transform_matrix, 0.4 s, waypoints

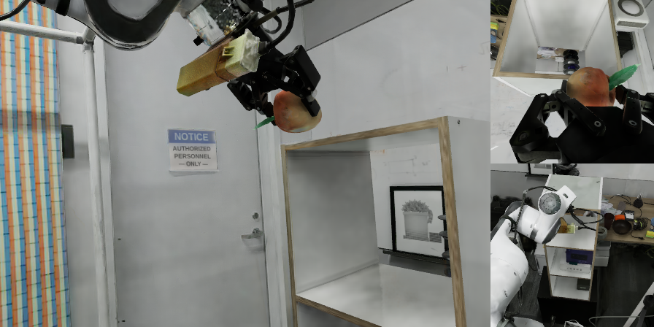R 514 -93 333, 73 8 -68, -12 99 -1, 75. Camera 148 -455 244, 58 81 4, 81 -58 -7
matrix: -0.676 -0.119 0.728 0.514 -0.092 0.993 0.077 -0.093 -0.731 -0.015 -0.682 0.333; gripper: 0.075

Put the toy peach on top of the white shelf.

matrix: -0.698 -0.134 0.704 0.575 -0.096 0.991 0.093 -0.089 -0.710 -0.002 -0.704 0.376; gripper: 0.036
